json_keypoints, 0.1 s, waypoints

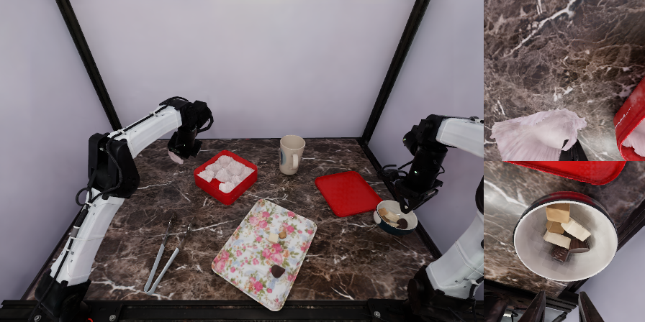R 246 -471 115, -17 -5 -98, 43 -90 -3, 32. L 488 221 109, 32 28 -91, -17 -92 -34, 3. Camera -171 -3 652, 76 1 -65, 0 -100 -1
{"right": {"points": [266.4, -465.1, 233.1, 234.3, -448.3, 115.8, 256.7, -494.7, 114.4]}, "left": {"points": [449.7, 187.2, 217.8, 486.0, 210.2, 105.2, 489.8, 231.5, 113.1]}}

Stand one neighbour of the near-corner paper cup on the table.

{"right": {"points": [267.4, -465.9, 233.0, 234.9, -448.8, 116.0, 256.7, -494.5, 114.2]}, "left": {"points": [463.4, 274.2, 210.0, 491.0, 301.7, 96.0, 490.3, 323.1, 103.2]}}
